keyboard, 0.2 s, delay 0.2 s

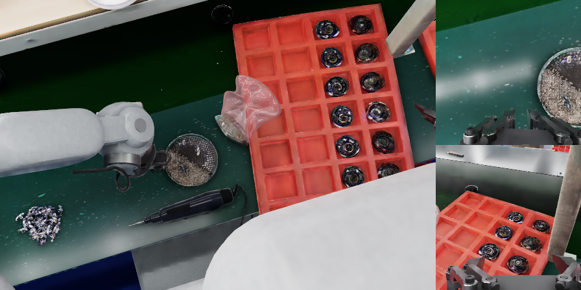R 416 890 317, -49 61 63, 79 0 61, 89. L -145 1030 190, 0 100 0, 100 0 6, 18. Camera 1084, 0 97 23, 100 0 0

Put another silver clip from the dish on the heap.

L> d23 f3 w12 q1 x1
